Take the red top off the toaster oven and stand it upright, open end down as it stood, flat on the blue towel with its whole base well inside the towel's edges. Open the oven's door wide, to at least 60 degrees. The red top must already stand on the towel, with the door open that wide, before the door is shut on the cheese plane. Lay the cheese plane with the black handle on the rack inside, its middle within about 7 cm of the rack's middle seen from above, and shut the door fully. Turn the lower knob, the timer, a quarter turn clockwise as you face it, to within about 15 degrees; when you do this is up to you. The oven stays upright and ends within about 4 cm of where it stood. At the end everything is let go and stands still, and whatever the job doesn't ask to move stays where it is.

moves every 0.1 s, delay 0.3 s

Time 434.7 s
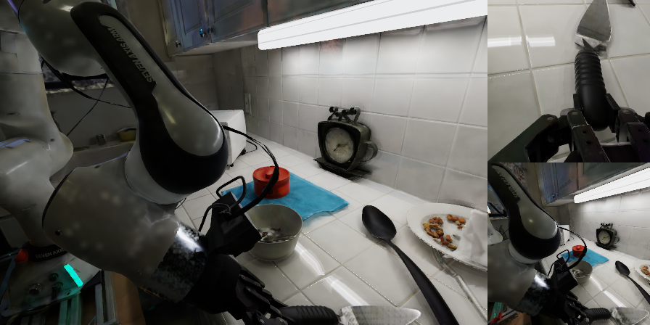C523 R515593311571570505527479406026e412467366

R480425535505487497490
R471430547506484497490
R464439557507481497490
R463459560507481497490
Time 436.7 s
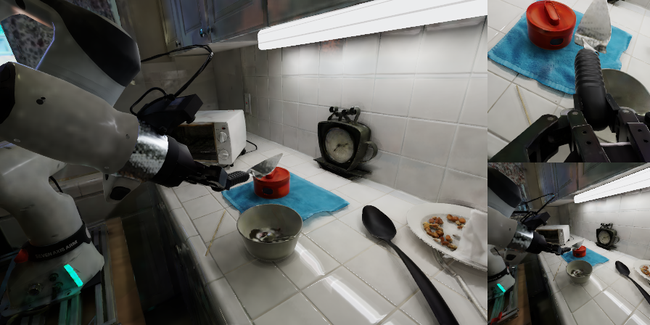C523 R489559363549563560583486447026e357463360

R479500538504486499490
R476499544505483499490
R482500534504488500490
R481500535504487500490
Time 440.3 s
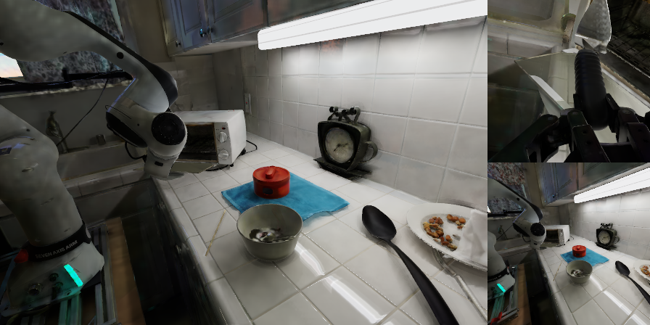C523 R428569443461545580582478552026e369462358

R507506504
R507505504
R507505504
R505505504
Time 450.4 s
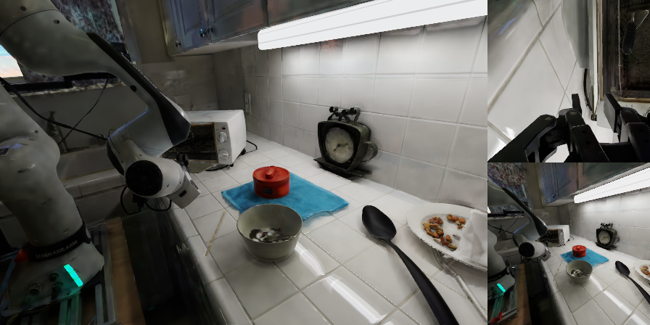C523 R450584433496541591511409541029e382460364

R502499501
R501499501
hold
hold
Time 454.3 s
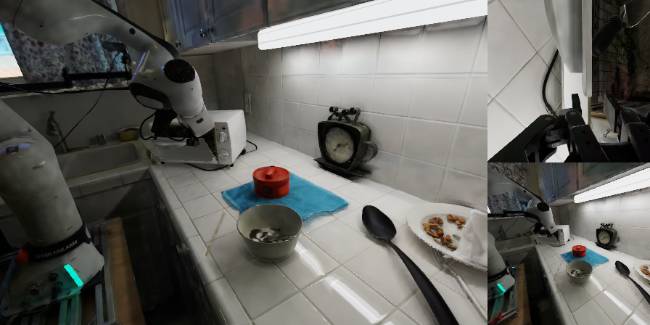C523 R456562462487570570516431571029e373460365

R514491525487503502500
R513494522489502502500
R511489509493502502500
R510483498495502501500
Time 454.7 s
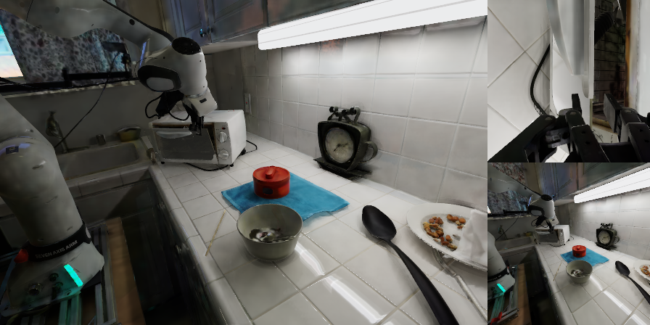C523 R458556471487578561518442579029e375460369

R509476489497502501500
R507472484497502500500
R505465476498502500500
R503460469498503500500
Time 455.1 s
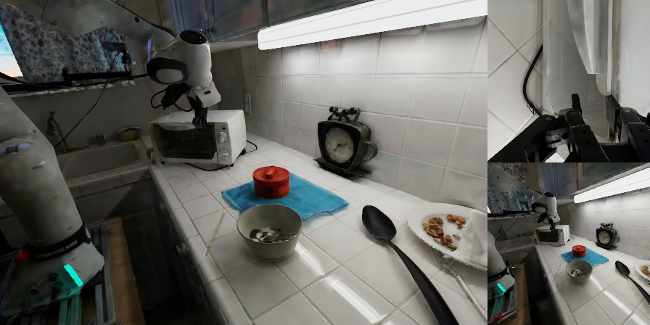C523 R460554475485582556519447582029e379460373

R501450457498503499500
R499443448498503499500
R497456458498503499500
R497471472498503499500
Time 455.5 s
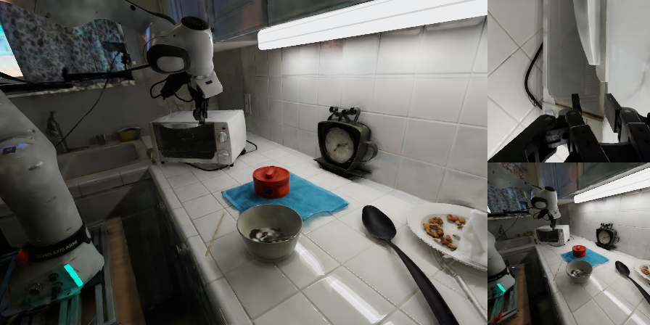C523 R462546471485582556519447583029e376460370

R496487485498502499500
R497497492497502500500
R498500493497502500500
R499500493497502500500
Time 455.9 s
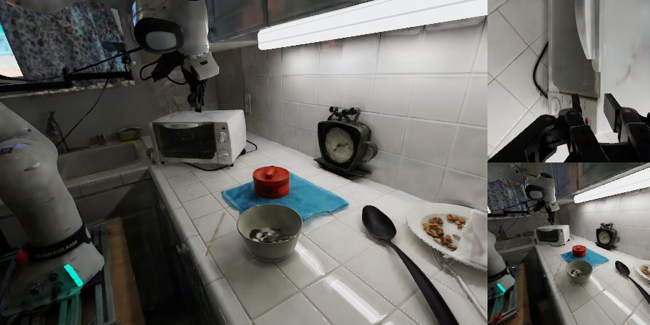C523 R462534461486581556519446582029e369461365

R499499494498502500500
R499498496
R499498497
R498498498
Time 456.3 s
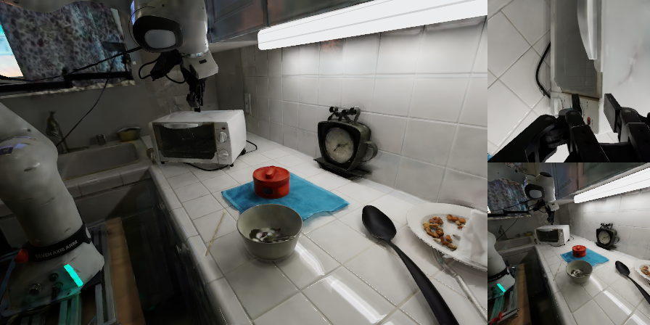C523 R462534460486582555520448583029e369461364

hold
hold
hold
hold
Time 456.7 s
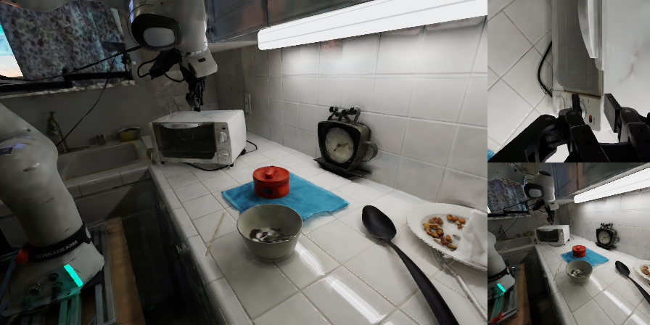C523 R462533459486583555521448583029e368461364

hold
hold
hold
hold
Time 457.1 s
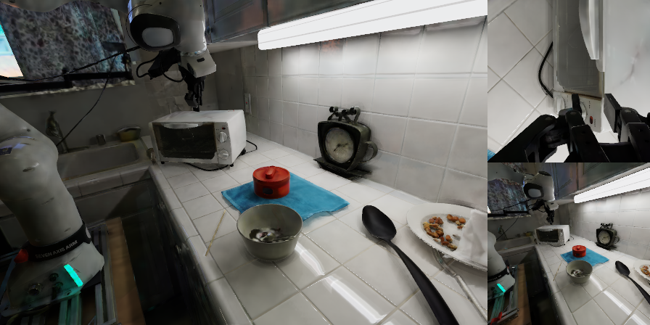C523 R461533459486583554521449583029e367461364

hold
hold
hold
hold
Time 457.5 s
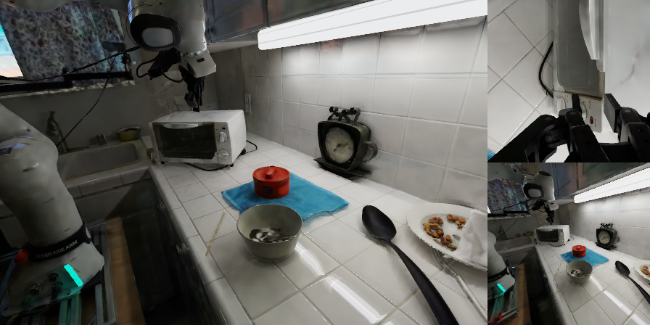C523 R461533459486583554521449583029e367461364

hold
hold
hold
hold
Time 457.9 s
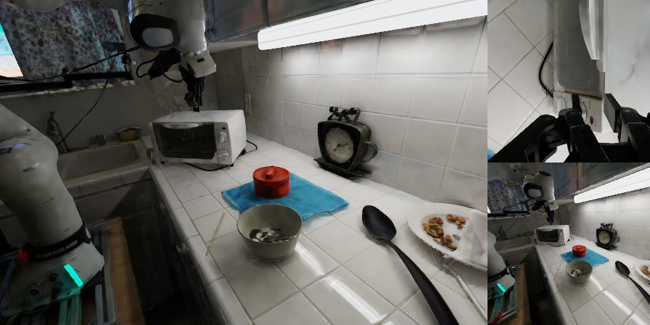C523 R461533459486583554521449583029e367461364

hold
hold
hold
hold
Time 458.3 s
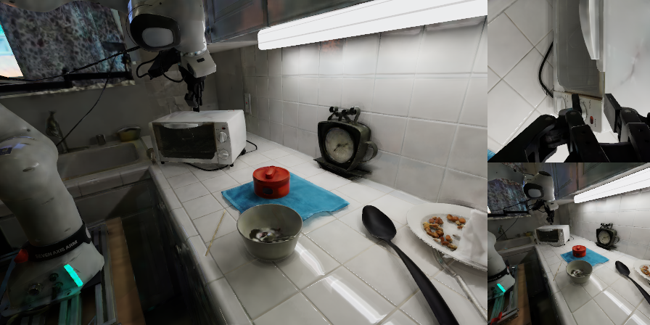C523 R461533459486583554521449583029e367461364

done
